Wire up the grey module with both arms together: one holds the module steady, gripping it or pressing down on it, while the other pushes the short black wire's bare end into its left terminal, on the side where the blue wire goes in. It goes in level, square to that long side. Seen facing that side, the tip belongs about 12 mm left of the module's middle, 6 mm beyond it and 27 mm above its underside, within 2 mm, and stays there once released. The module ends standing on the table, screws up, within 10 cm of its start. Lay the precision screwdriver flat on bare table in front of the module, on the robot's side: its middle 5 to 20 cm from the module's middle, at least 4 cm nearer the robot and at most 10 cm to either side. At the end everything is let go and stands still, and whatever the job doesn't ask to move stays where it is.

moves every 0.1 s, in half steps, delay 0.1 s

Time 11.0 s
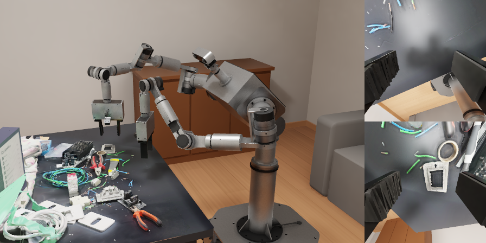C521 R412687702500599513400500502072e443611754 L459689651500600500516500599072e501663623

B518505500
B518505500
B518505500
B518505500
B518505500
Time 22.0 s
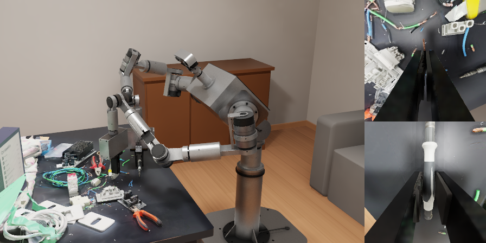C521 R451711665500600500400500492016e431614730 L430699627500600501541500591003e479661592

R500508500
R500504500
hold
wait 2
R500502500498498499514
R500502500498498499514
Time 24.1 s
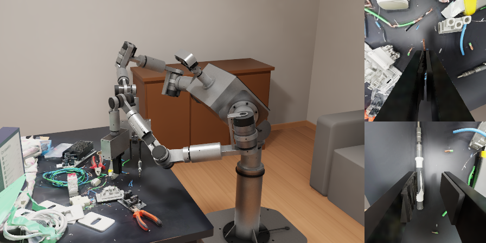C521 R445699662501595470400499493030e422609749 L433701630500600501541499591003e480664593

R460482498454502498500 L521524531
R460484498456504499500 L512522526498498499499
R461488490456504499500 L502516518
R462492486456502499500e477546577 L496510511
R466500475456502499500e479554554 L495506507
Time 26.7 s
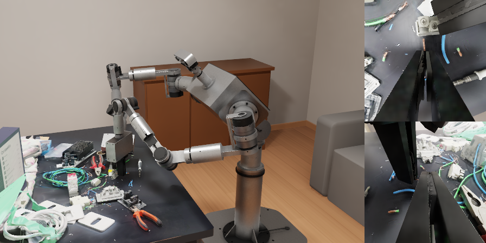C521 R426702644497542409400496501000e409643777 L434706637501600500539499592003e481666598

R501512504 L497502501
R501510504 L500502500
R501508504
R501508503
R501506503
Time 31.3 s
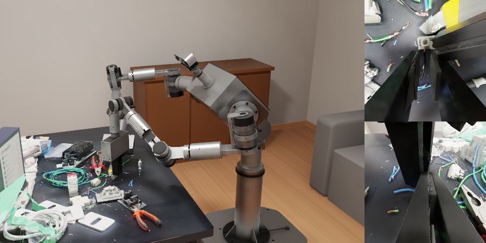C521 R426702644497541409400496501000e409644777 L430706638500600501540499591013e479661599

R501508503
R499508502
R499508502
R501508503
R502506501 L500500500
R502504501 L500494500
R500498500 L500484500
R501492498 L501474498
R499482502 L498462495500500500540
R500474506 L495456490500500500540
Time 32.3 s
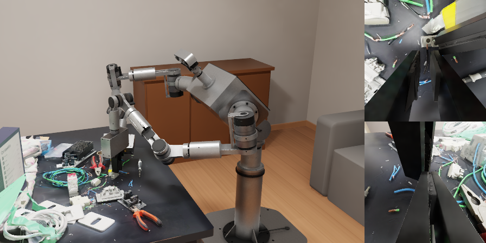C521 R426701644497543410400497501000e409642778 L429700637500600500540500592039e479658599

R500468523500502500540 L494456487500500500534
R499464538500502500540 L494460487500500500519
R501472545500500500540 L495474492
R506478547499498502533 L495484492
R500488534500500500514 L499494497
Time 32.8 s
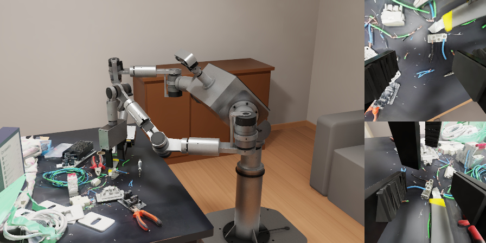C521 R426693654497543410400497502070e410636786 L428691634500600500540500592073e478652599

R499492521
R501498509
hold
hold
hold
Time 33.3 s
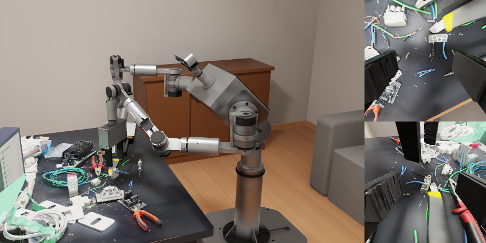C521 R426692656497543410400497502071e410635789 L428691634500600500540500592073e478651599

hold
hold
hold
hold
hold
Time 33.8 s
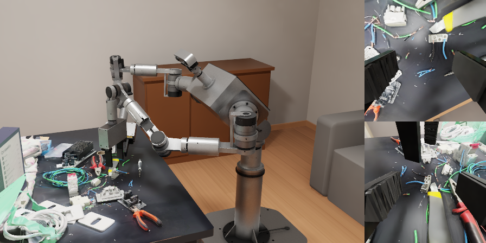C521 R426692656497543410400497502071e410635789 L428691634500600500540500592073e478651599

hold
hold
hold
hold
hold
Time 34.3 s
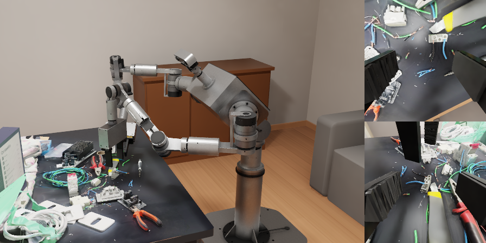C521 R426692656497543410400497502071e410635789 L428691634500600500540500592073e478651599

done
